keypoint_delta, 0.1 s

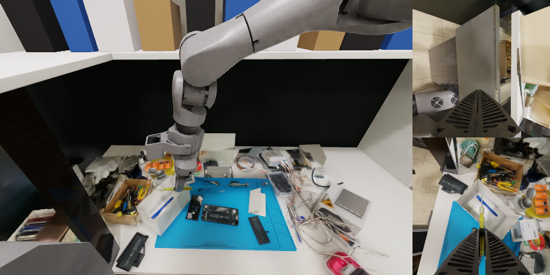R -94 430 369, -19 98 8, -16 -12 98, 10. L -413 635 106, 4 71 71, 4 -71 71, 0. Base. Camera 831, 0 54 84, 100 1 0

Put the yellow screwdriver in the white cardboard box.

R476500511489498507486498493 L500500500
